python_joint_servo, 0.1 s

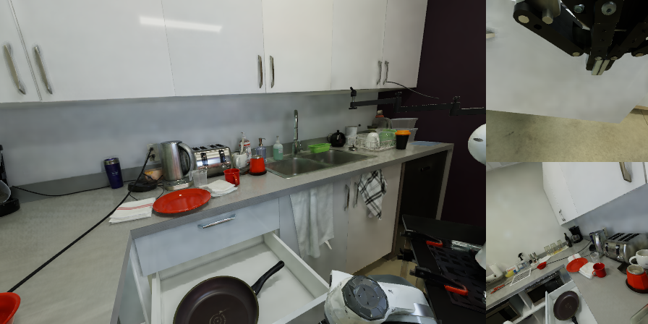R joints 91 75 -39 -120 50 158 57, 413 193 -255, 21 -47 -86, -62 -74 26, 1. Camera 371 700 380, 51 -83 -24, -86 -50 -8
arm.servo_j([1.594, 1.315, -0.676, -2.094, 0.868, 2.757, 0.990])
arm.gripper.move(0.001)

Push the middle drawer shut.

arm.servo_j([1.512, 1.329, -0.660, -2.052, 0.865, 2.785, 0.939])
arm.gripper.move(0.000)
